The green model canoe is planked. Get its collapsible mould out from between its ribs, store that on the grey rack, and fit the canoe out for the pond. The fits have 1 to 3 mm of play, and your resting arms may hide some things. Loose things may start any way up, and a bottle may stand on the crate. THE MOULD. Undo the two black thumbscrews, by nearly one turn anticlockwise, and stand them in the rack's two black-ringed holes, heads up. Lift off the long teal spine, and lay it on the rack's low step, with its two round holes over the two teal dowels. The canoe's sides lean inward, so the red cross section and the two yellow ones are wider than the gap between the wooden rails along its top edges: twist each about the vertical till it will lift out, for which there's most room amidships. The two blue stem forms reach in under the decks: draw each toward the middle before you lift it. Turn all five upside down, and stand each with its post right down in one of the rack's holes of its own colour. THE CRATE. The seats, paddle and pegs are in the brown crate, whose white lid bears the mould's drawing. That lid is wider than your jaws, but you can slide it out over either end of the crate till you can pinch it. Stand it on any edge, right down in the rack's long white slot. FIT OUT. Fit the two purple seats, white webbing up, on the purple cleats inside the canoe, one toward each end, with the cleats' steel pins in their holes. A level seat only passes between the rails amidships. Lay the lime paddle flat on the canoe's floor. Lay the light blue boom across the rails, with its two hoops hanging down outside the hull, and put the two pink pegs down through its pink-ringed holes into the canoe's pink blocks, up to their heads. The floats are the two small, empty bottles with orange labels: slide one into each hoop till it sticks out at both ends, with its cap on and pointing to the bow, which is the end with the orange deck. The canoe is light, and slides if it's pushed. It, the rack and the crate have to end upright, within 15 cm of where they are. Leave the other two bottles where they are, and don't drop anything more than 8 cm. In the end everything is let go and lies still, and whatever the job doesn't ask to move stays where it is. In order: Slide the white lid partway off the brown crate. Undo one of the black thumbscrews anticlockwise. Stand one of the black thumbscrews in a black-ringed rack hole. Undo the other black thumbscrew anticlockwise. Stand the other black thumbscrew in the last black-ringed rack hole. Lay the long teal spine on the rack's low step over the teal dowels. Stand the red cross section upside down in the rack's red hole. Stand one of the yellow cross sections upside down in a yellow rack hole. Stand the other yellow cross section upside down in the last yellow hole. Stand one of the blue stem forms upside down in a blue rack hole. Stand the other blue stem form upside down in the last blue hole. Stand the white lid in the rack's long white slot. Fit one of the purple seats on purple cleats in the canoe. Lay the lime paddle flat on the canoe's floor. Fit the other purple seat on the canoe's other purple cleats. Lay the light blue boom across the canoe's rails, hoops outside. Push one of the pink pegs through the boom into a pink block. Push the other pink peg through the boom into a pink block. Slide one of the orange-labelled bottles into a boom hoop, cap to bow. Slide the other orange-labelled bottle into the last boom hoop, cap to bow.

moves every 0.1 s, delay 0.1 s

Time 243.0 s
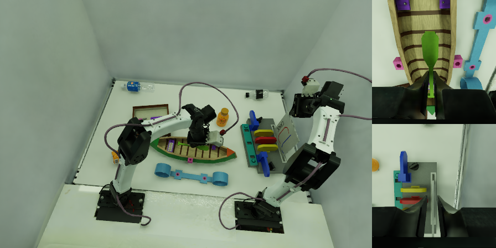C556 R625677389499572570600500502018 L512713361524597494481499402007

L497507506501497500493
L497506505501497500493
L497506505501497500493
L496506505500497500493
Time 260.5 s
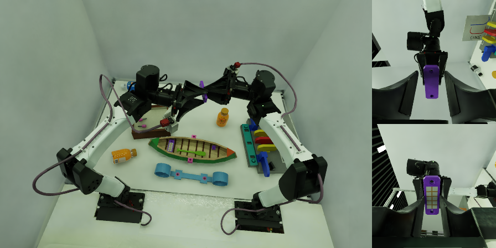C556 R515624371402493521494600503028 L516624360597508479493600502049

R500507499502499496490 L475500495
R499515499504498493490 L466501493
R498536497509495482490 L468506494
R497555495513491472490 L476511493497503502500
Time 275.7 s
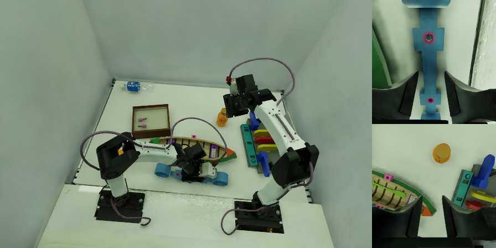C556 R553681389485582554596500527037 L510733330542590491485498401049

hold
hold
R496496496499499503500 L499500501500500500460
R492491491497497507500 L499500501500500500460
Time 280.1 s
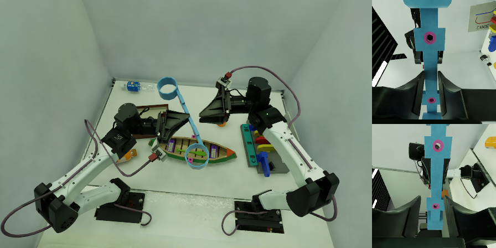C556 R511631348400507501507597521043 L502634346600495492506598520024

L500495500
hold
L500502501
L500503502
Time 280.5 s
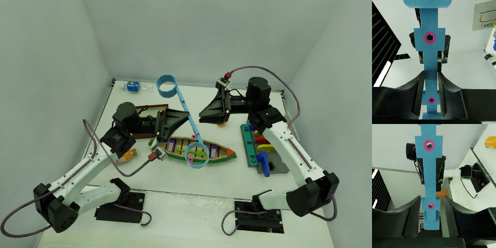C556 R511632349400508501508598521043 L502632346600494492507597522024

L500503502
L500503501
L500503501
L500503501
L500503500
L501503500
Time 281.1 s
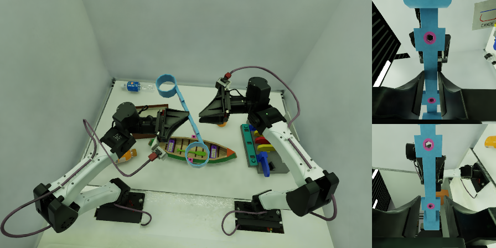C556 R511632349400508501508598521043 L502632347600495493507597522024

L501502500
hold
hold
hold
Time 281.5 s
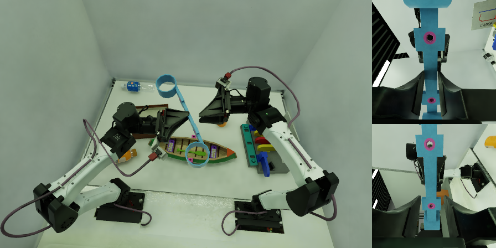C556 R511632349400508501508598521043 L502632347600495493506598521024

hold
R495500498
R491500495
R486500494501500499500
R483501492
R483501493
R484501495
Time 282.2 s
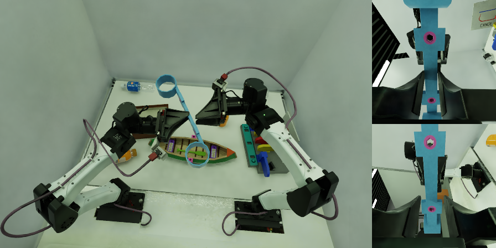C556 R507632346400509500508597521043 L502632347600495493506598521024

R486501497
R488501498
R492500500
R494500501
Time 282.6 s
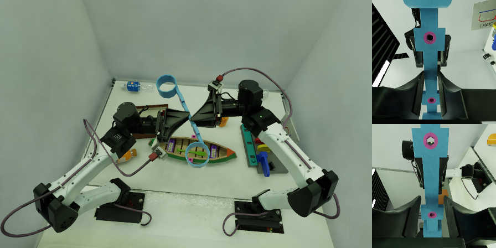C556 R503633345400510500509597521043 L502632347600495493506598521024

R496500501
R497500501
R497500500
R497500500
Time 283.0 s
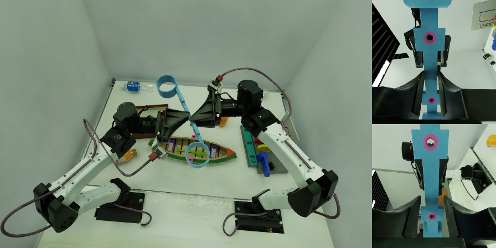C556 R503632345400510501510597521043 L502632347600495493506598521024

R497501500
R498502500
R499503501
R500504501
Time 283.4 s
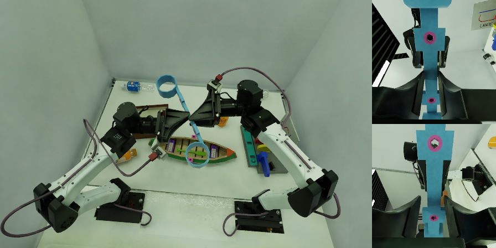C556 R502631345400508501508597523043 L502632347600495493506598521024

R500504501
R500504500
R500502500
hold
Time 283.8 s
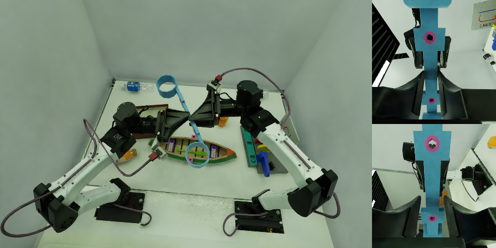C556 R502632345400509501509597522043 L502632347600495493506598521024

hold
hold
R501500500500500500460
R501500500500500500460
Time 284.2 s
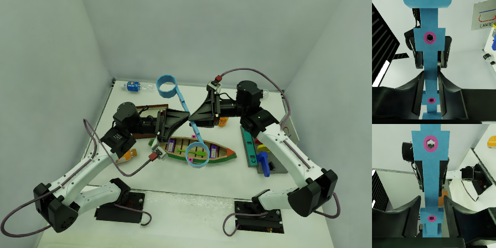C556 R502633345400509501509597522037 L502632347600495493506598521024

R501500500500500500469
R501500500500500500476
R500500500500500500476
R500500500500500500476
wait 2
L499500500500500500522
L500500500500500500522
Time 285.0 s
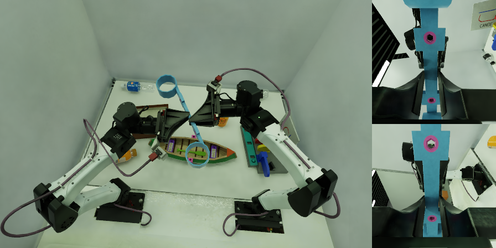C556 R502633345400509501509597522024 L502632347600495493506598521024

L500500500500500500521
hold
hold
hold
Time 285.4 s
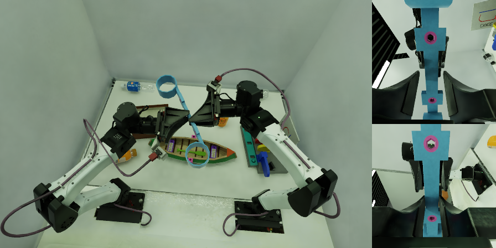C556 R502633345400509501509597522024 L502632347600495493506598521045

hold
L493502497
L487503495
R501505501500501496490 L474506491499499500500
R501511503500503492490 L463513489496499501500
R502529508501508481490 L458528497478491504500
R503540512503511472490 L459541504461485505500
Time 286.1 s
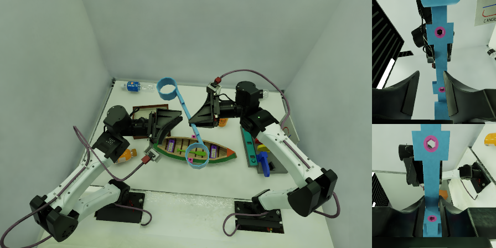C556 R502637346401515503516597518024 L492630344600492498508596525045

R504551514505514463490 L464554513445479505500
R507562514505516456490 L465564521435475504500
R510571515504518452490 L464571530429469503500
R514575516504519450490 L461573531428465501500
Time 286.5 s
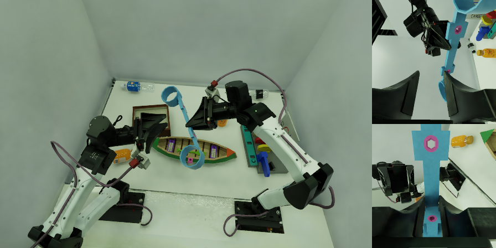C556 R501653350414549516551585514024 L481639346598499520505599485045

R517573519504519449490 L457568527431462498500
R519568521505519450490 L455560523435460496500
R520563523506519450490 L453556520439457493500
R521561523507520451490 L453556519441456492500
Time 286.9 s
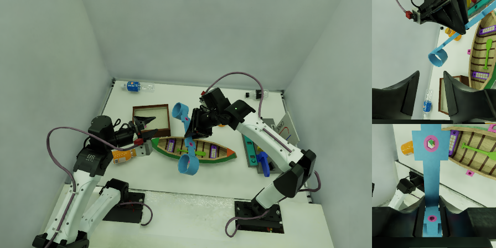C556 R503676354451584525587550503024 L470654355585519549520575437045

R521559522507520453490 L453558519444453491500
R521559521507521455490 L452557518446451491500
R520547517507516467490 L451555516450449490500
R518535513507512479490 L450551515454447490500
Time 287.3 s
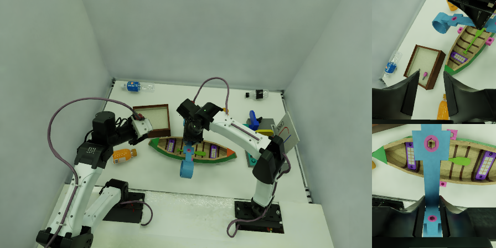C556 R505699358495595530599508491024 L458670362561545565554536424045

R516525509506508490490 L449548515459444491500
R512526506506505495490 L450546514462443492500
R507530505505503498490 L451543514467442494500
R503529506505502500490 L450542514470441495500
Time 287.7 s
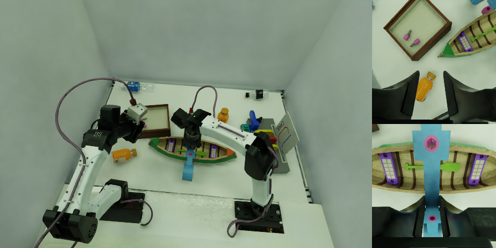C556 R509710358506595530599498486024 L444685368530570564587507452045

R500519508506502501490 L467534518475467507500
R499512509506502501490 L483527523477493515500
R499503509506502501490 L501517528479522522492
R501499507505502500490 L511515529479540526492
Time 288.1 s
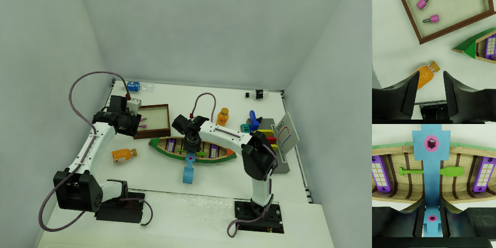C556 R508717359504595532599500486024 L438697376509588547595507469043

R503498504503502499490 L515516526478551529489
R505497503503502498490 L514517523476556530495
R506497502502502498490 L511517521475558531493
R506497502502502498490 L509516521474559532500
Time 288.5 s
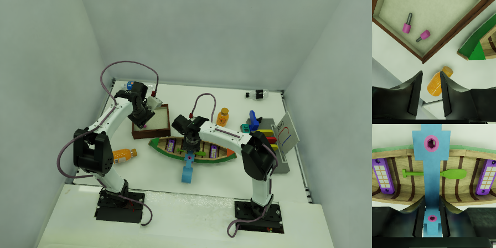C556 R507717360503594533599501486024 L445702387504596528569518430033

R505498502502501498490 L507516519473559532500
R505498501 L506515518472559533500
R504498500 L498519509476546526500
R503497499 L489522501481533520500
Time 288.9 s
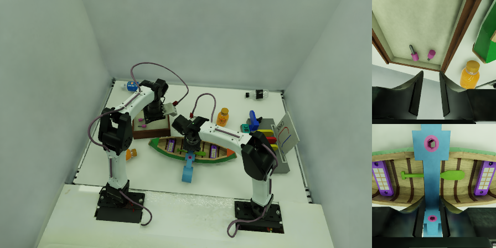C556 R509717360506594535599500485024 L453710399484598510509512401030

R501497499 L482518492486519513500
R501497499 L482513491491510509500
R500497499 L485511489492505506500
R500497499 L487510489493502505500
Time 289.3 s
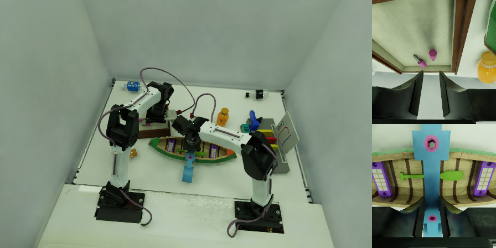C556 R509717360506594535599499485024 L451713400477597506493505400030

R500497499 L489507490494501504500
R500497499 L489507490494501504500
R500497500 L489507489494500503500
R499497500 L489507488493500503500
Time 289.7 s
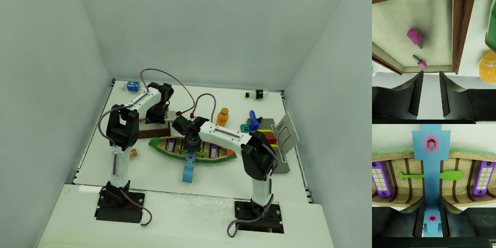C556 R509717360506594535599499485024 L451714400477597507491505400030

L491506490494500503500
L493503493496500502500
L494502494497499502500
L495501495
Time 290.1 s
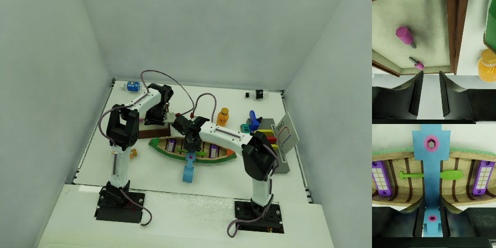C556 R509716360506594535599499485024 L450715398475597504491502400030

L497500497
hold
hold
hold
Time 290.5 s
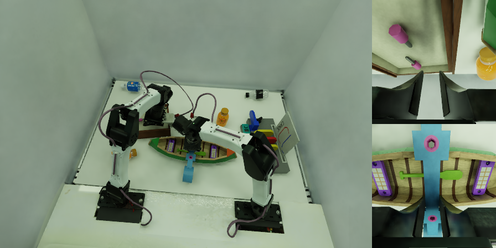C556 R509716360506594535599499485024 L449715397474597502491500400030

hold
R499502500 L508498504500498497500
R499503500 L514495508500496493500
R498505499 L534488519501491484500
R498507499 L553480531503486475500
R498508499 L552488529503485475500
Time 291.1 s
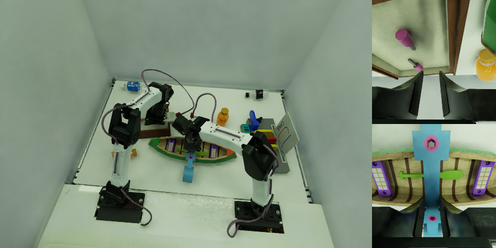C556 R509716360506594535599499485024 L453715401478598501494499400030

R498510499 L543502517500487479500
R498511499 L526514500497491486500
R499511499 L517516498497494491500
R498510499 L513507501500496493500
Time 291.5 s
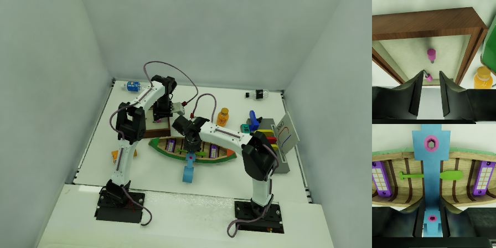C556 R509717360506594535599500485024 L463716406494600499505499400030

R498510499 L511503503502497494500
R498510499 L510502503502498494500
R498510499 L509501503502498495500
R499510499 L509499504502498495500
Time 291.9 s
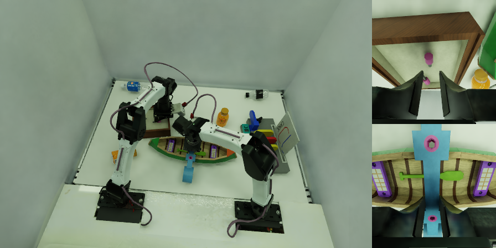C556 R509718360506593535599500485024 L463717405495600497505498400030

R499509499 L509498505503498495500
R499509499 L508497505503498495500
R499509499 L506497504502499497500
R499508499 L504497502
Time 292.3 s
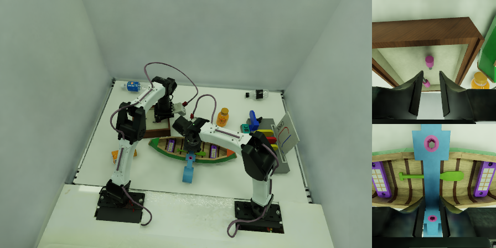C556 R509718360506593535599500485024 L464718406498600498507499400030

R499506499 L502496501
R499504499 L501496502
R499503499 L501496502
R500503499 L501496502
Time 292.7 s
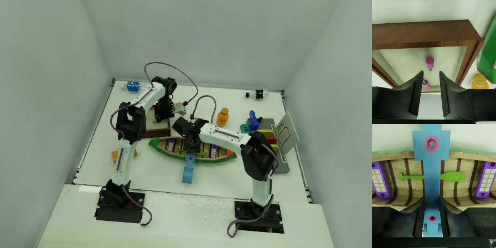C556 R509719360505593536599501485024 L465718406499600499507499400030

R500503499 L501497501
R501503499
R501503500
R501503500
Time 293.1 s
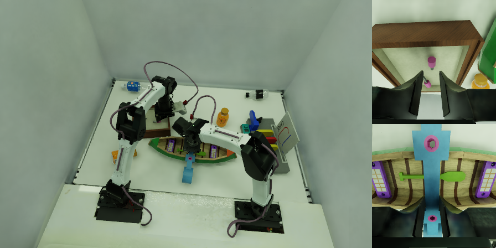C556 R509719360505593536599500485024 L465717407499600500507500400030

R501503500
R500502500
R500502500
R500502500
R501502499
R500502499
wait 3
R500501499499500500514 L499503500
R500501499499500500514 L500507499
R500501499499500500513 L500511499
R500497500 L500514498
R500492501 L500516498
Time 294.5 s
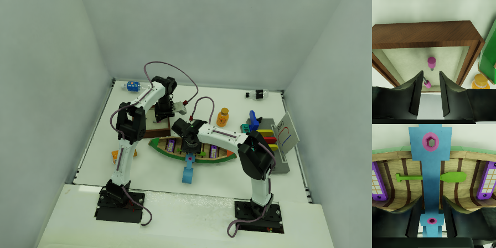C556 R509722360507594534599499485037 L465718406499600499507499400030

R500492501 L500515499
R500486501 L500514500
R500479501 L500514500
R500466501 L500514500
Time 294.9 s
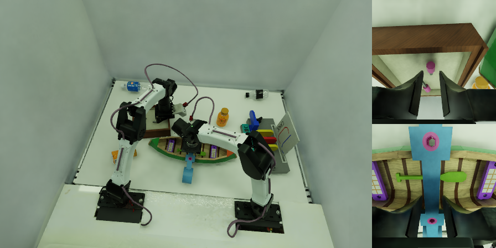C556 R509721359507594533599498485037 L465721406499600499507499400030

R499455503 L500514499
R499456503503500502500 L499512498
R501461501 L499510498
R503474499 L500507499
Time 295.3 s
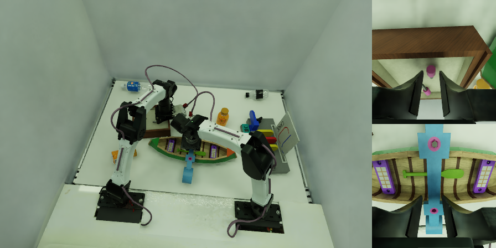C556 R508714360506594534599499485037 L465723406499600500507500400030

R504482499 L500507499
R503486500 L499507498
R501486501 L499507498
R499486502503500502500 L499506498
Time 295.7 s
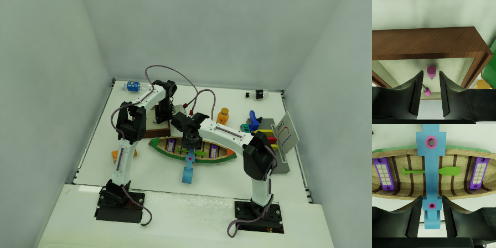C556 R509711359507594533599498485037 L465723406500600500507500400030

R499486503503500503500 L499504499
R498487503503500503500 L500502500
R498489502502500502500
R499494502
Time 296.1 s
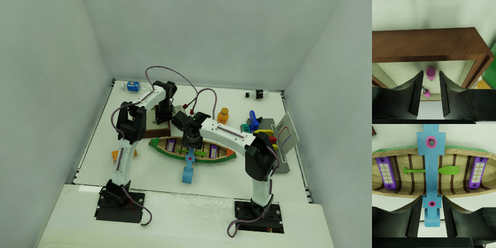C556 R509709359506594534599499485037 L465724406499600500507500400030

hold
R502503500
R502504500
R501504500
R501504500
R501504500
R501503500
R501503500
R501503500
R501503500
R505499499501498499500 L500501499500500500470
